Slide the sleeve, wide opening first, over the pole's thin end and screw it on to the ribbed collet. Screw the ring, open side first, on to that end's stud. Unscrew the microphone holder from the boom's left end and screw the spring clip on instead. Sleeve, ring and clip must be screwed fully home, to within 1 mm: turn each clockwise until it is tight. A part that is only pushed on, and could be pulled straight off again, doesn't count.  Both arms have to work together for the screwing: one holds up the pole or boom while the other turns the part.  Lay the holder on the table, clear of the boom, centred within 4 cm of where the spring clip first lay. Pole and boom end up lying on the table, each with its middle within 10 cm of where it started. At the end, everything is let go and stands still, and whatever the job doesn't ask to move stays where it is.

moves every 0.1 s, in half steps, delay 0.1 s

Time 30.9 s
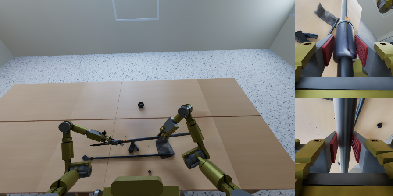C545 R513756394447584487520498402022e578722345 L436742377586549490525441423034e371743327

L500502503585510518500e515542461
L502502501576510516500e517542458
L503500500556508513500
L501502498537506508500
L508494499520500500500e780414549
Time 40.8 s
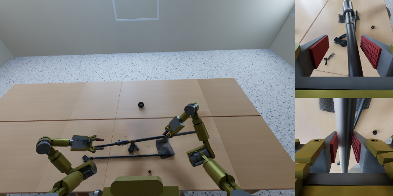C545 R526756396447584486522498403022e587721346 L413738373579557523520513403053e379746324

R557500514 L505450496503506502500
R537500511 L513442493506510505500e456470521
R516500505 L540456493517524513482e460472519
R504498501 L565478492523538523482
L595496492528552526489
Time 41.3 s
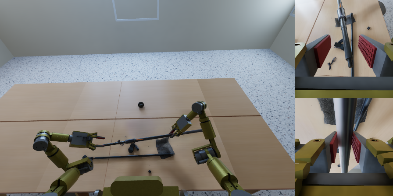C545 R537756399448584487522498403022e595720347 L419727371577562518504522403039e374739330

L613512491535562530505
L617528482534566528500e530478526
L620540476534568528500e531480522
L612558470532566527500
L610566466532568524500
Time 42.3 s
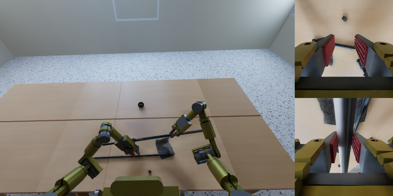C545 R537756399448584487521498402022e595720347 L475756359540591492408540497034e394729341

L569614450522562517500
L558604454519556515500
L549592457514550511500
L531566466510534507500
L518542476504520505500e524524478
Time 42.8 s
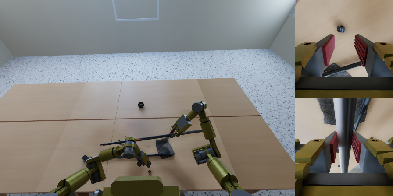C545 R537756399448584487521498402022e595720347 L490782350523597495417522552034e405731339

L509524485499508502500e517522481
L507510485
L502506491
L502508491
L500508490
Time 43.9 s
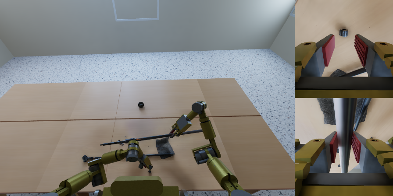C545 R537756399448584487521498402022e595720347 L492786348522597495421521558034e408734336

L505532491500514500500e510528477
L505540491500512500500e513536470
L510542487500508500500
L508536493
L505530496
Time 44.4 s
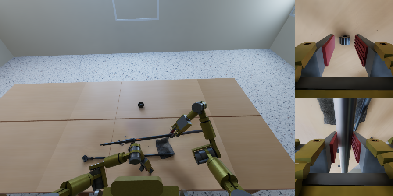C545 R537756399448584487521498402022e595720347 L494796345521598493428520566034e409739331

L502518497e511524476
L501508498e515522474
L505504496498500499466
L501502498498500499466
L500500500500500500479
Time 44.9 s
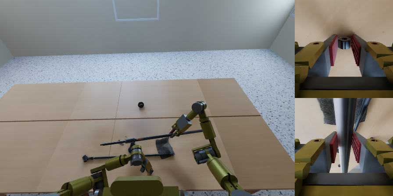C545 R537756399448584487521498402022e595720347 L495799345521598493428520566021e411743328

L500500500500500500480
L500500500500500500480
L500500500500500500480
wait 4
L500490500
L500482500
L500466500
L497452500500496500490
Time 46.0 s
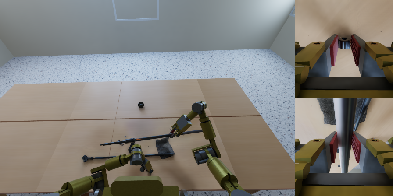C545 R537756399448584487521498402022e595720347 L494797345520598493428520566021e412742328

L490436507496476505490
L479426511494458508490
L467422517493434512490
L456422521491414518490
L457426523492412517490e497436546
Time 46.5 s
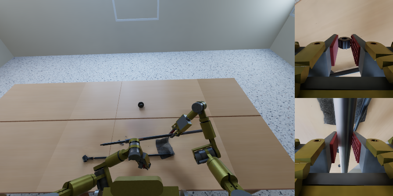C545 R537756399448584487521498402022e595720347 L487779347514599494405515528021e417735331

L454430527495414516490
L448432528498408519490
L448430525501404518490e491432538
L446432527504404518490e489434534
L444438530505402516490
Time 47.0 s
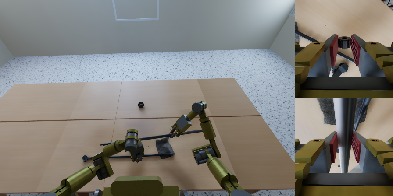C545 R537756399448584487521498402022e595720347 L474760354500600498420499439021e417719341

L449446527509408515490
L453450522509412515490e493452520
L449454524513408513490e489456517
L446456527516404515490
L448462525519404515490
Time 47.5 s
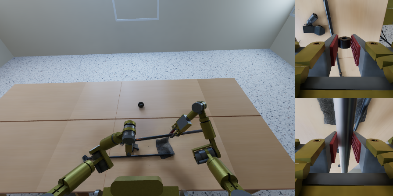C545 R537756399448584487521498402022e595720347 L459746361486599500503501400021e416707346

L449468524523406513490
R511506499 L449474524524410511490e485478509
R521514496502504501490 L450480522524414511490e483480509
R540524491504508501490 L446486524529410512490
R558534487506508502490 L448488525533408510490
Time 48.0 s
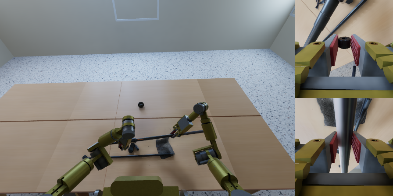C545 R541758398447584489519499402022e597723345 L444739367472596504579525444021e415702347

R576544483508510503490 L449496524535410510490e484500505
R586550480508514503490 L447500522538408509490e477500507
R573548481505514504490 L444504523540414508490
R556540483505510504490 L450508522540420508490
R517524485505506504490 L450512522542418507490
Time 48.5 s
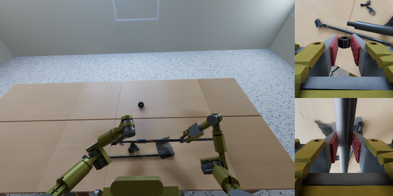C545 R560769394444583500508506401022e607738333 L430738374459591508586536537021e411705348

R483514487503506502490 L447514522548414507490e475514503
R453502492 L446518521551414506490e469516504
R434494494 L442518523552416507490
R441492495 L453520519546430505490
R455492496 L462518516540444503490
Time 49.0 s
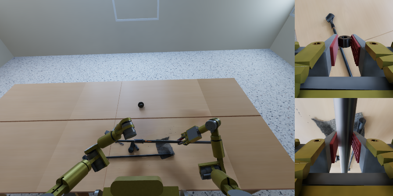C545 R552771392443582504505508400022e605744329 L415742381446583511524503597021e407711347

R471496498 L473512512529460502490
R481498498 L482508507516474502490e492506501
R491498498 L490504503509488502490e493500502
hold
hold
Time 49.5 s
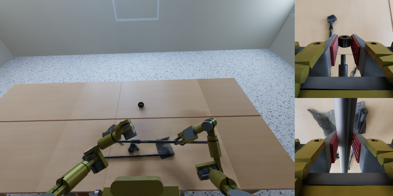C545 R547770391443582504505508400022e601744329 L409744383441580511496483599021e406714346

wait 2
L504498498
L508496496
L514498495499498502490
L517500498
L514500498
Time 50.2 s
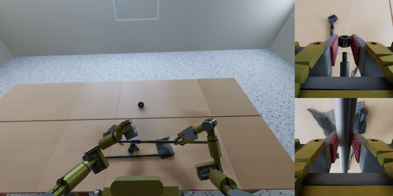C545 R547770391443582504505508400022e601744329 L411744382440579510495484599021e407714346

L510500500
L504500501
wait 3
L503500500
L504502501503500500490
L505504504
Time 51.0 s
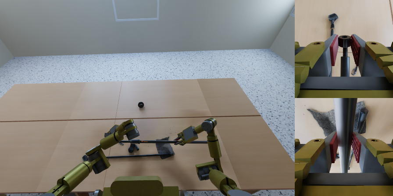C545 R547770391443582504505508400022e601744329 L413744382440579510495484599021e409714346

L503508502
L500512503
L498514503
L499510502
L499508502e505514494
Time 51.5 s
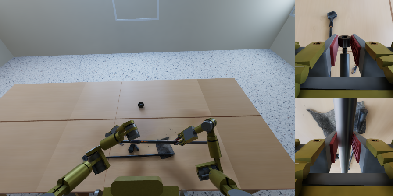C545 R547770391443582504504508400022e601744329 L414746383441580511496483599021e408715346

L500506500501502496490e500516493
L501504498500504490490
L503504500501506476490
L503504500501506463490
L502504501502506458490
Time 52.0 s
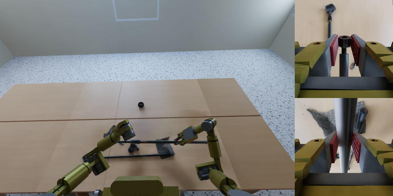C545 R547770391443582504505508400022e601744329 L414747383452587514496482598021e405718345

L502504501501506456490
L503500500502506458490
L504498501501506463490e452516496
L504496501501504476490e459504501
L501492498501502486490
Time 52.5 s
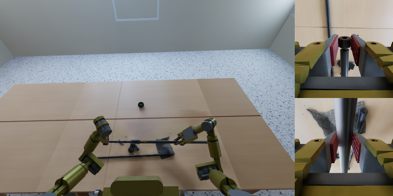C545 R547770391443582504505508400022e601744329 L415748383488598516496483599021e395724344

L503494500500502493490
L503496500
hold
Le488494503
Le488494503
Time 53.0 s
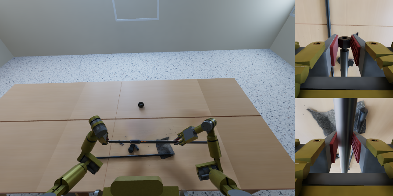C545 R546770391443582504505508400022e601744329 L416747383493598516496483599021e392724343

hold
hold
hold
hold
L503500500
L506500502
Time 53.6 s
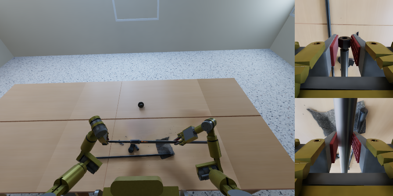C545 R546770391443582504505508400022e601744329 L416747383493598516496483599021e391723344

L507500500
L507502500
L504502501500500500521e490496503
L503500500500500500521e490496503
L500500500500500500520
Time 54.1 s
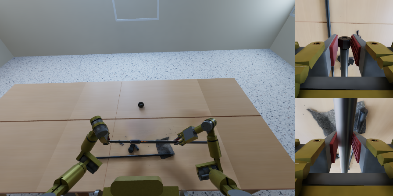C545 R547770391443582504505508400022e601744329 L417747383493598517496483598028e391723344

L500500500500500500506
hold
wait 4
L500500500499500494500
L500500500500500490500
L500500500501502478500
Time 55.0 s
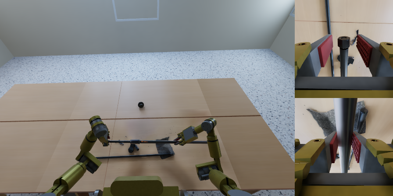C545 R547770391443582504505508400022e601744329 L417747383495598517496483598041e389724344

L502502501502506468500
L500502500501508456500
L500502500501508443500e437550461
L497502500501508443500e439552455
L493502500503508447500
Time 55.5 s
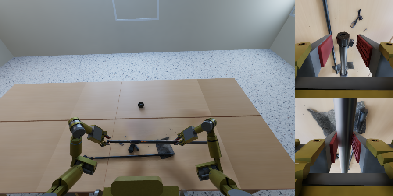C545 R547770391443582504505508400022e601744329 L419747383535592517497483598041e380733337

L496500499503506444500
L497500498500508442500
L496500499500508444500
L496500502502506446500
L497500500502506446500
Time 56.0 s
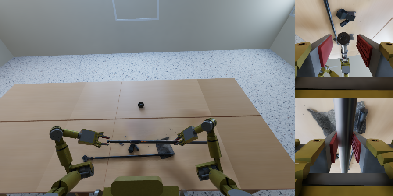C545 R546770391443582504505508400022e601744329 L419746383578561513497483598041e374745325

L494498501500506447500
L494498501501506453500
L496498499501506456500
L496500499500504470500
L496498502501502483500
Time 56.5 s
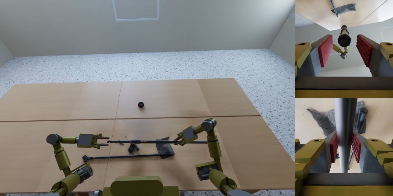C545 R546770391443582504505508400022e601744329 L419746383598521507497483599041e373750319

L498498503502500491500
hold
hold
L497496500
hold
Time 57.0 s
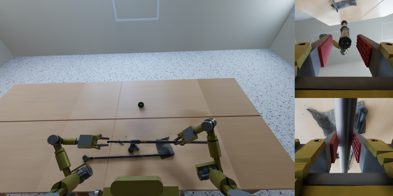C545 R546770391443582504505508400022e601744329 L418747383599515506496484599041e373750318

hold
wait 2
L500500500500500500495
L500500500500500500495
L500500500500500500492
L500500500500500500492
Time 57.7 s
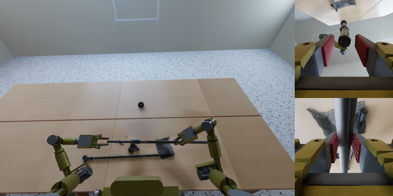C545 R546770391443582504505508400022e601744329 L418746383599515506496483599035e373750318

L500500500500500500492
L500500500500500500492
L500500500500500500492
L500500500500500500492
L500500500500500500492
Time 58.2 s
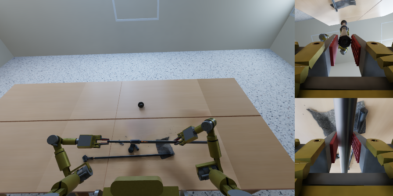C545 R546770391443582504505508400022e601744329 L418746383599515506496483599022e373750318

L500500500500500500495
L500500500500500500495
L502500501514502501506
L503500500532506502500
L506502499556508503500
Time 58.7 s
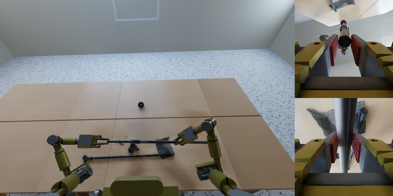C545 R546770391443582504505508400022e601744329 L418746383599515507497474597021e373750318

L504502501576510506500
L503502500588514507500
L503500500598516507500
L503500500595514505500
L503500500590512504500
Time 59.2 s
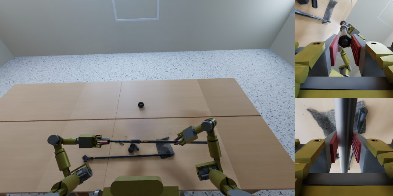C545 R546770391443582504504508400022e601744329 L419746383599515507510411545021e372751317

L503502500594514506500
L503502500598514507500
L503500500599514506500
L503500500601516507500
L500500500596514506500
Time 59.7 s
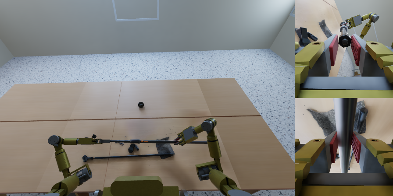C545 R546770391443582504505508400022e601744329 L420746383599514507516414451021e372751316

L500500500589514506500
L500500500596514506500
L500500500601514507500
L500500500596514506500
L500500500591514507500
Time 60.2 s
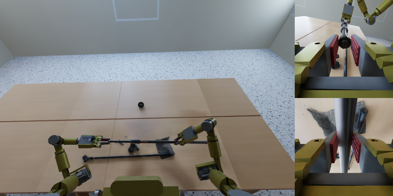C545 R547770391443582504505508400022e601744329 L420746383599514506508492401021e371751316

L500500500596514506500
L500500500599514506500
L500502500591514507500
L500502500585512505500
L500500500563510503500
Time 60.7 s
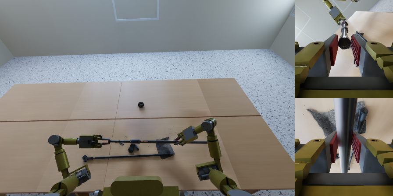C545 R547770391443582504504508400022e601744329 L420747383599515506493575434022e370751316

L500500500540506503500
L496498499522502501500
L493498500
L490498500
L490498500
